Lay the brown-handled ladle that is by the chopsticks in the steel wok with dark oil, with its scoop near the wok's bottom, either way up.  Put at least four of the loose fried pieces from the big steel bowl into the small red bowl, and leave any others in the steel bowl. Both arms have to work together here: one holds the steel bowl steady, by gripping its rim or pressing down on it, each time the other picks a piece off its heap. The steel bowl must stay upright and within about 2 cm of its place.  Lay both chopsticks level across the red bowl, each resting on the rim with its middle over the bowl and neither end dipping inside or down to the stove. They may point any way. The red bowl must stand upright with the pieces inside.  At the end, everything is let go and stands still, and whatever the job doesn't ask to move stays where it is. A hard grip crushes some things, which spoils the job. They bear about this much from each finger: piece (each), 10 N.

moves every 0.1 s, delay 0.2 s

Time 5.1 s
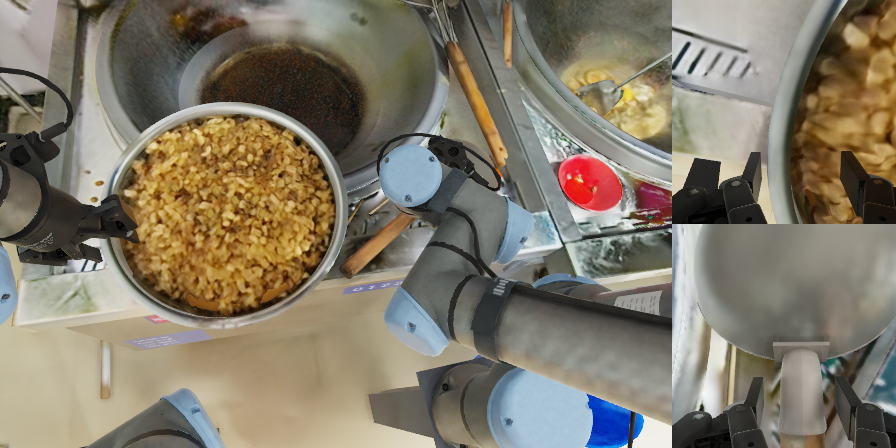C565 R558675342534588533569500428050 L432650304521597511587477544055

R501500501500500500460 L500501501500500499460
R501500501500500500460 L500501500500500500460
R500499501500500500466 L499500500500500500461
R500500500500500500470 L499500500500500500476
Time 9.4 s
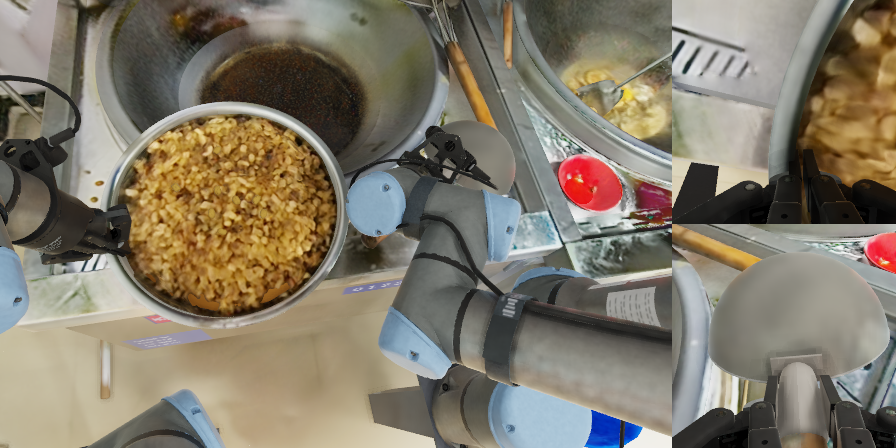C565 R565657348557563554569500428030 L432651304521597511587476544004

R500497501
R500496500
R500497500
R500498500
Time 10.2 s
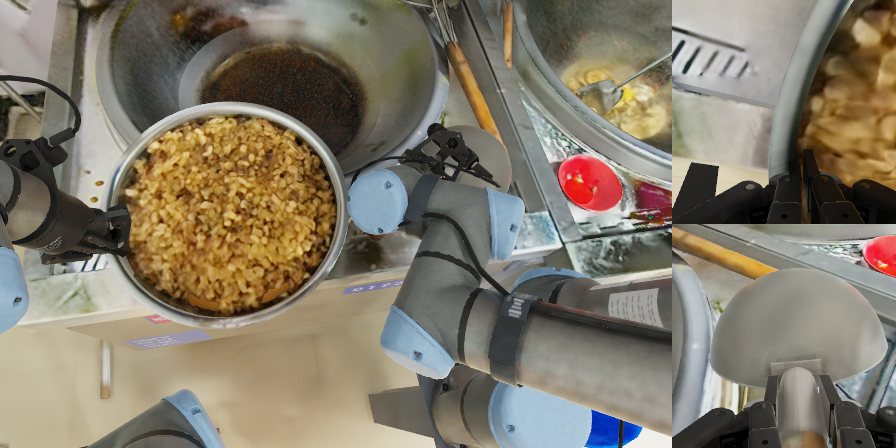C565 R565656348556563553569500427030 L432651304521597511587476544004

hold
R500494500
R502480500498497501490
R506460499495494503490
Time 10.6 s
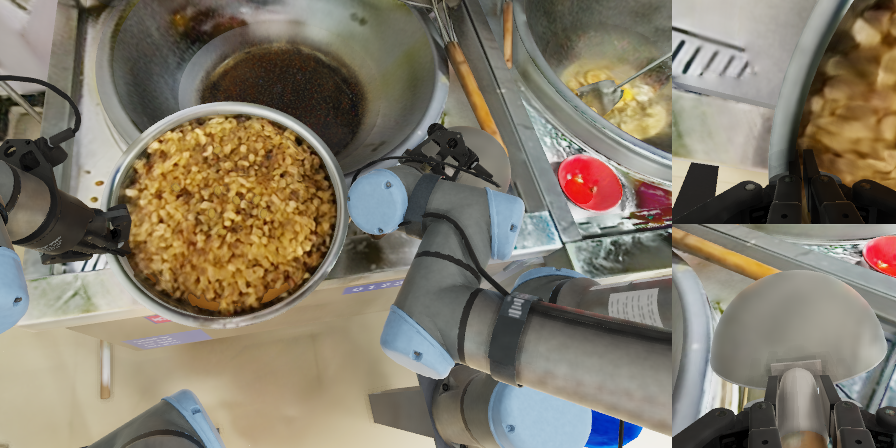C565 R565655348557563554569500428029 L432651304521597511587476544004

R514443496493490505490
R524431491492488506490
R533427485493486506490
R540429479494486505490
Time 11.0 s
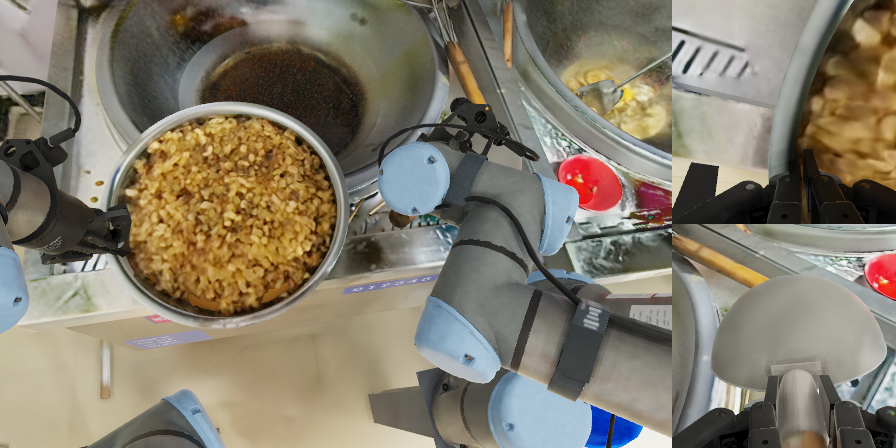C565 R570637347547569554577498436029 L432651304521597511587476544004

R541439476497486504490
R537452477498488503490
R525471483499492502490
R512487492499497501490
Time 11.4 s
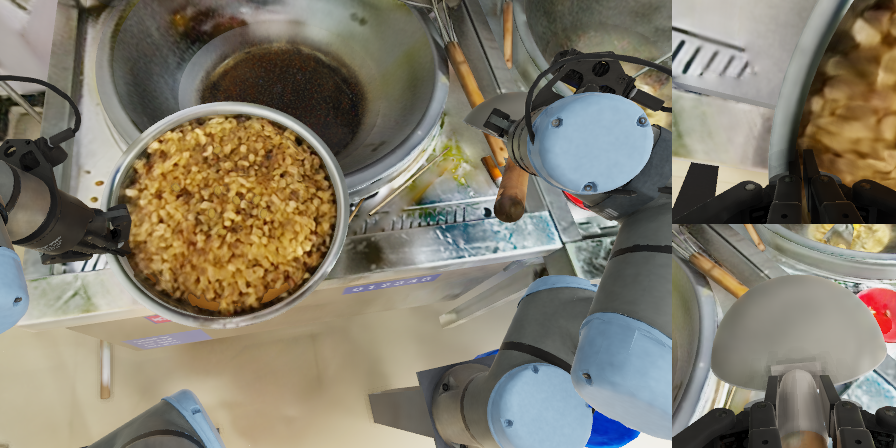C565 R584614339533575558587499450029 L432651304521597511587476544004

R503497498
hold
hold
hold
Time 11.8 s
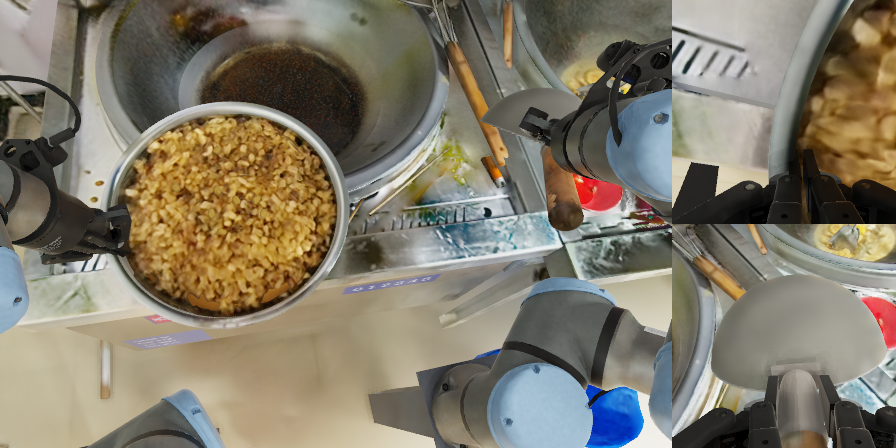C565 R587611337531575558588500453029 L432651304521597511587476544004

R498500500
R494500502499499500490
R488500504496497500490
R481500508494494501490
R475501511492492501490
R469502516492490501490
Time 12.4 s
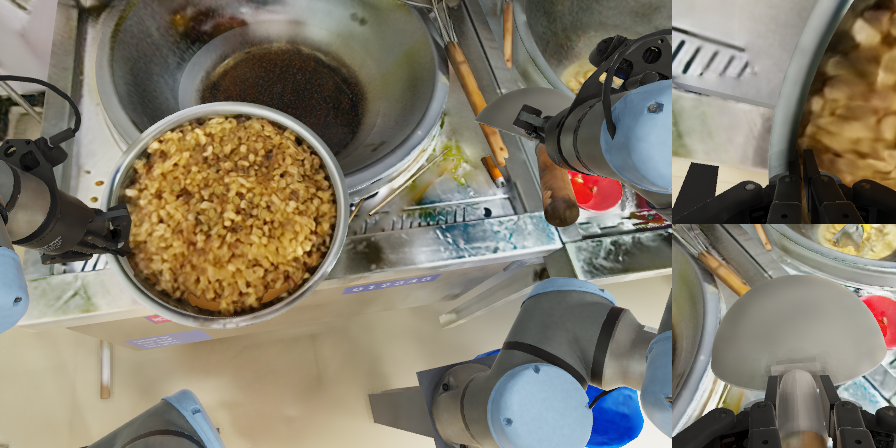C565 R583610338529578556590498456029 L432651304521597511587476544004

R464503520491488501490
R460505526491486502490
R457506531491484503490
R455508537492483503490
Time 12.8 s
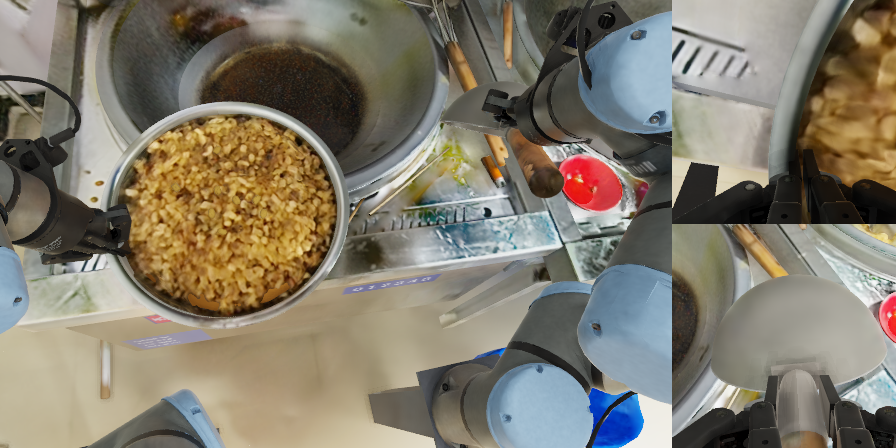C565 R571611345520584551595496470029 L432651304521597511587476544004

R455509543493481504490
R455512549495480504490
R457514553497478505490
R460516556499478505490
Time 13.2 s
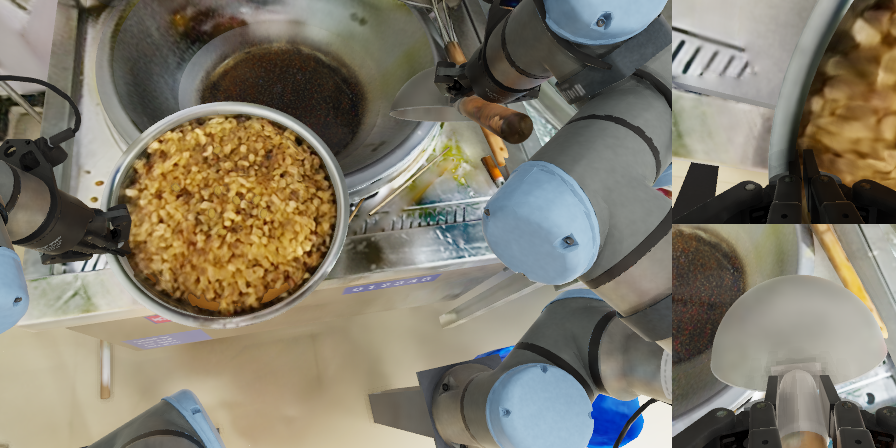C565 R554615360504589545600499494029 L432651304521597511587476544004

R465517558501477505490
R470519560504478504490
R475520559506478503490
R481521557507479503490
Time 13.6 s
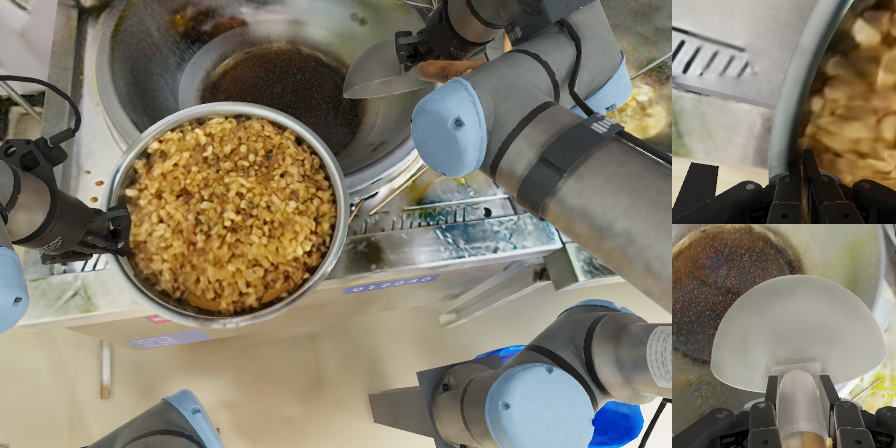C565 R540621381485588545597505523029 L432651304521597511587476544004

R486521553507480503490
R491521547508482502490
R494519542508484502490
R497517535508487501490
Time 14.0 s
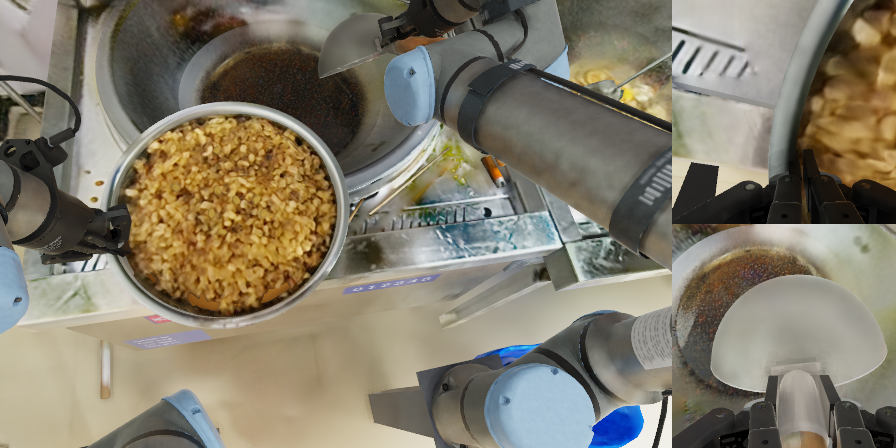C565 R534629401471583547588505547029 L432651304521597511587476544004

R499514528507490501490
R500511520506492500490
R500506512503495501490
R500502505
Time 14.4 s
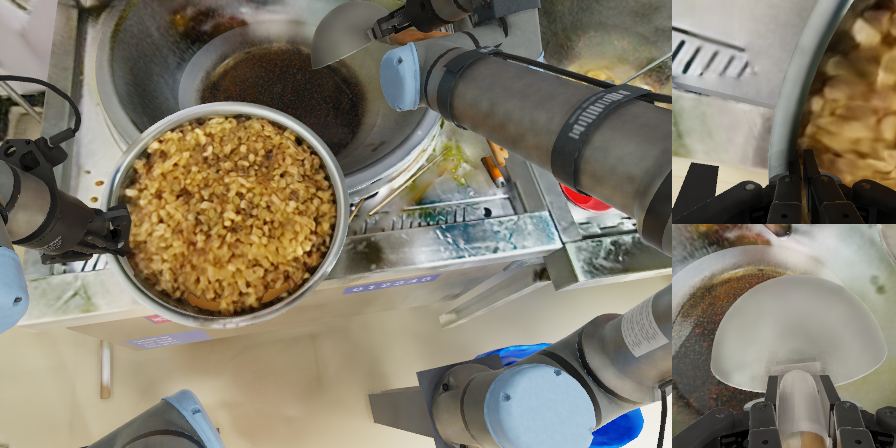C565 R533635412463579550580500560029 L432651304521597511587476544004

hold
hold
hold
hold
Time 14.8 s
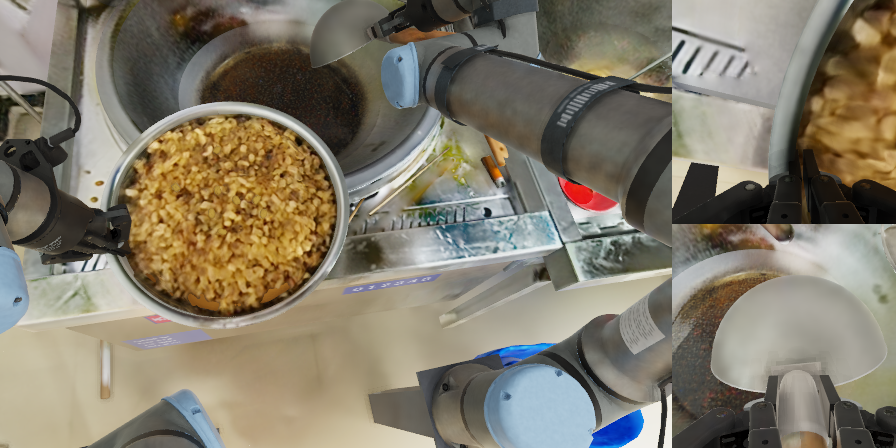C565 R533635414461578549579500561029 L432651304521597511587476544004

R499501502500499499490
R496505505500496498490
R492512509499492497490
R488519513498488496490
R485525517497485495490
R483530520496481494490
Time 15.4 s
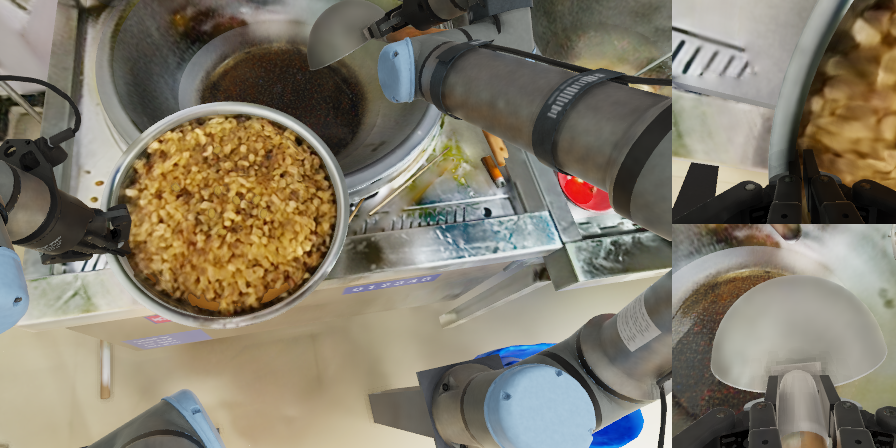C565 R531638417460580545573498568029 L432651304521597511587476544004

R481535522496478495490
R480539523496476495490
R480543523497475497490
R480545522497474498490
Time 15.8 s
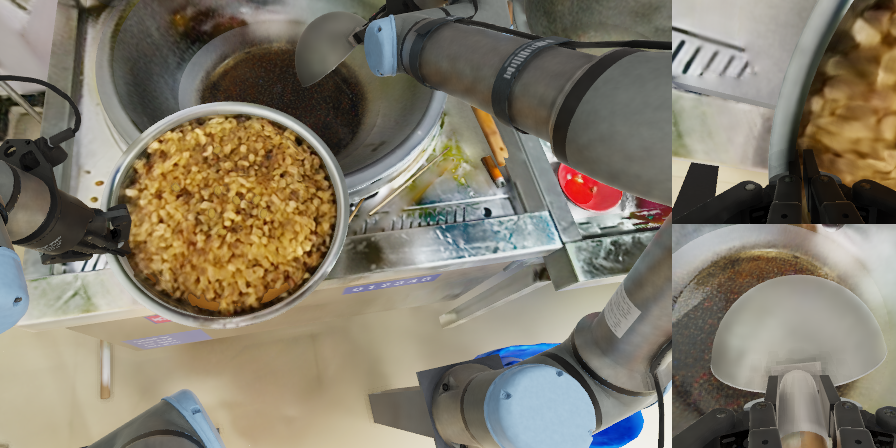C565 R524650425455584530553497585029 L432651304521597511587476544004

R482548521497474500490
R482549519497474501490
R484549517498475503490
R485547515498476504490
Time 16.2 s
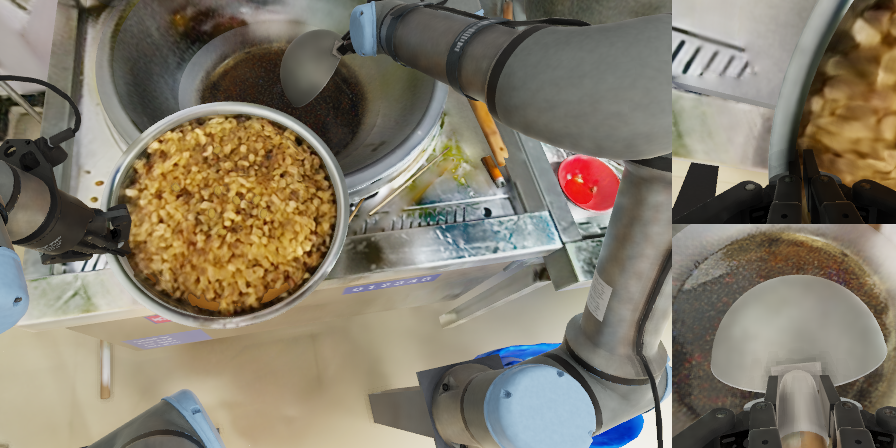C565 R517667433449585511522500598029 L432651304521597511587476544004

R488546512499478505490
R490543510499480506490
R492539507500482507490
R493533506500485507490
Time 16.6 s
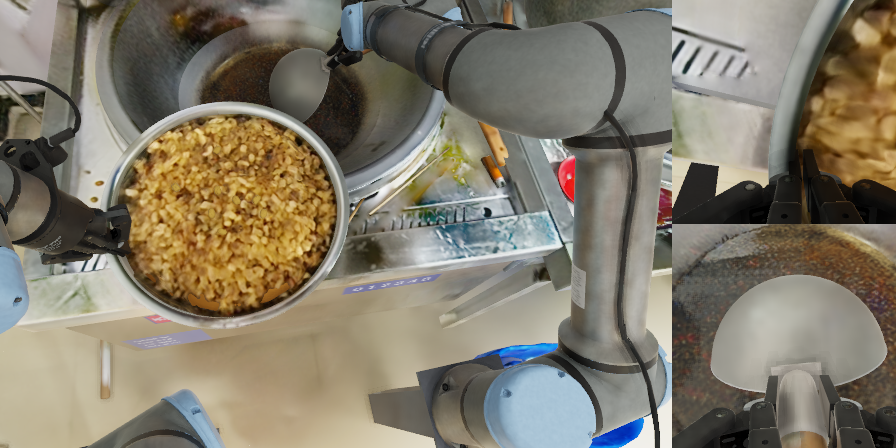C565 R512684438443582495493502600029 L432651304521597511587476544004

R495527504500488506490
R496521502500492504490
R498513501500495502490
R499506499
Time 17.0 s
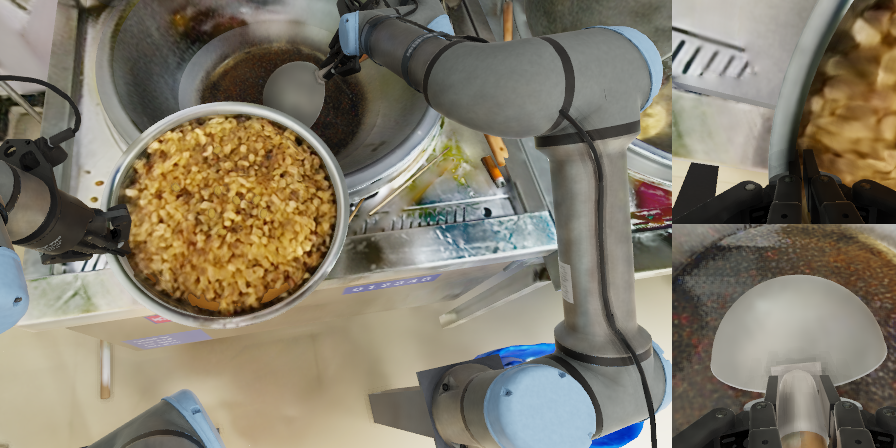C565 R510694440439578485476500597029 L432651304521597511587476544004

hold
hold
hold
hold
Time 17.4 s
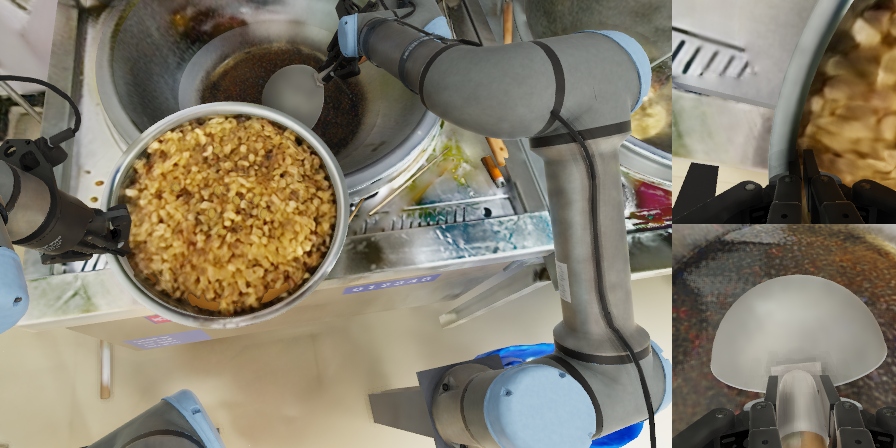C565 R509696440439577484474500597029 L432651304521597511587476544004

R502507500
R503512500
R504516501
R504514501
R503510501499500500526
R501505500499500500526
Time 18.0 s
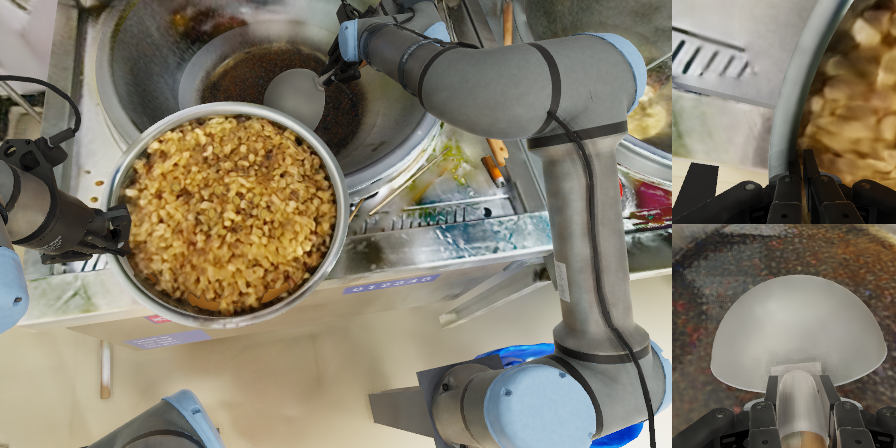C565 R511700440439577484474500597029 L432651304521597511587476544004

R500502499499500500526
R500502499500500500520
R500502500500500500507
R500501500
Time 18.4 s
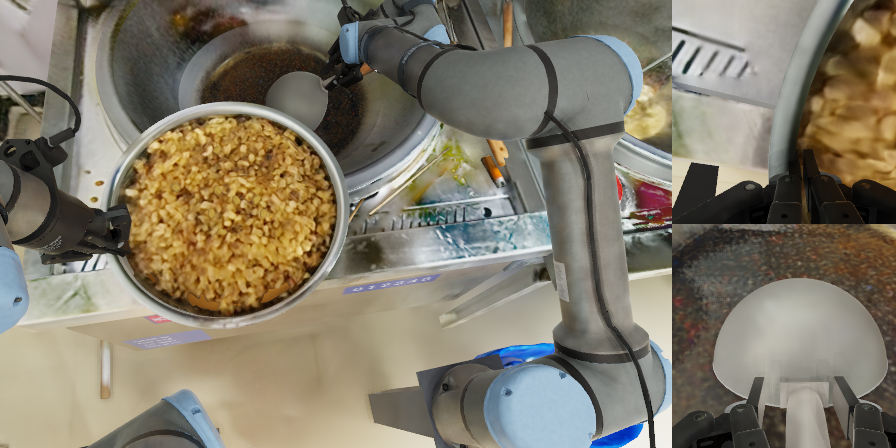C565 R511701440438577483474500597055 L432651304521597511587476544004

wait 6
R500494500
R500488500
R500482500
R500480501
R500481501
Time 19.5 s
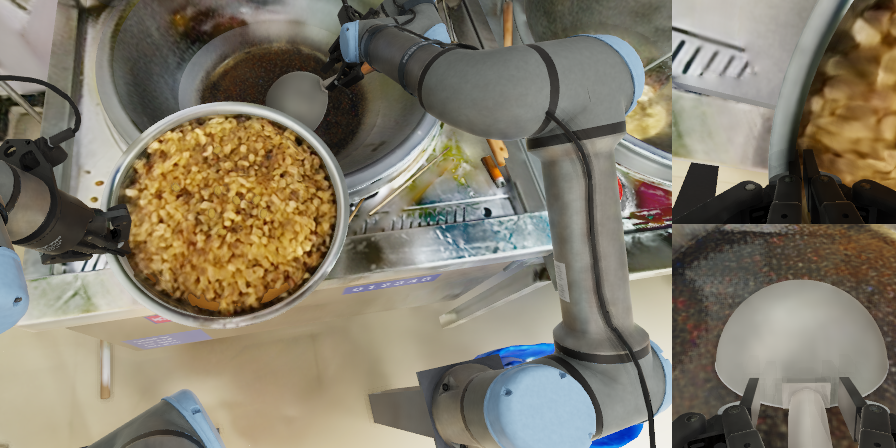C565 R511698440439577483474501597055 L432651304521597511587476544004

R500485501
R500484501501500500463
R500482501501500500463
R500484501501500500463
